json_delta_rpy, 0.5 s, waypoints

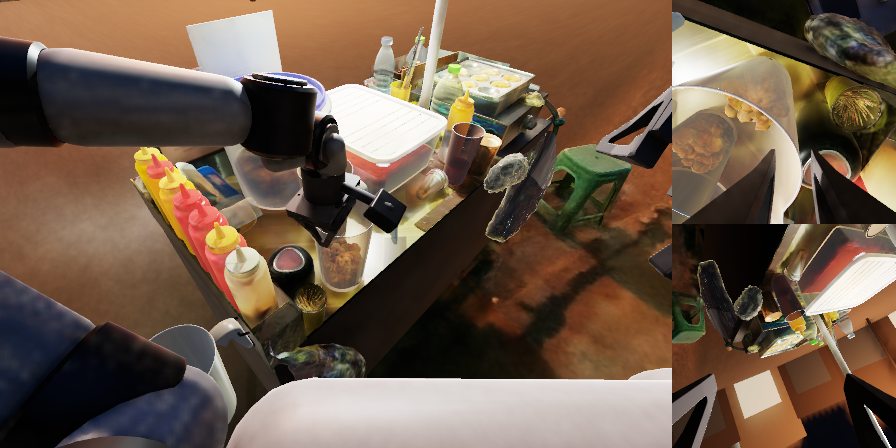R 320 -248 339, 78 2 -63, 29 88 39, 89. L 385 78 164, 2 -2 -100, -90 44 -3, 25. Base. Camera 65 60 516, 70 1 -71, 1 -100 0

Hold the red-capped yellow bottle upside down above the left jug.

{"right": {"position": {"x": 0.0, "y": 0.0, "z": 0.1}}, "left": {"position": {"x": 2.3, "y": 10.0, "z": 53.6}, "rotation": {"roll": 1.0, "pitch": 0.2, "yaw": -0.6}, "grip": 0.72}}
